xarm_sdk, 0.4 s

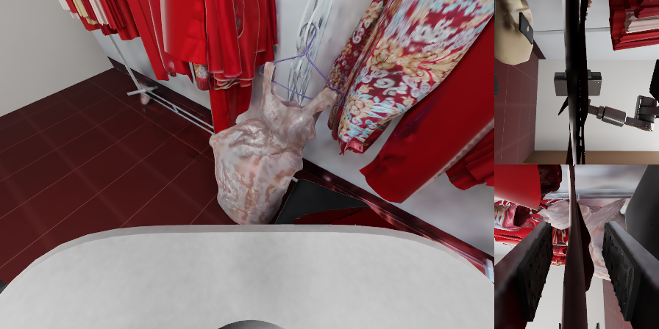R 21 -559 200, 96 30 -2, -2 -1 -100, 30. L 121 -176 192, -6 -100 0, 1 0 100, 94. Base. Camera 65 2 826, 56 0 -83, 0 -100 0
right.set_servo_cartesian([20.6, -558.8, 199.6, -91.1, 0.0, -72.8])
right.set_gripper_position(273)
left.set_servo_cartesian([121.0, -175.8, 192.4, 89.8, 0.4, -3.4])
left.set_gripper_position(850)
base.move(0.0, 0.0, 0.0)

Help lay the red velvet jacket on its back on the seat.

right.set_servo_cartesian([20.6, -558.7, 199.6, -91.1, 0.0, -72.8])
right.set_gripper_position(152)
left.set_servo_cartesian([114.2, -268.0, 200.0, 89.3, 0.3, -3.5])
base.move(-0.1, -0.1, 0.0)
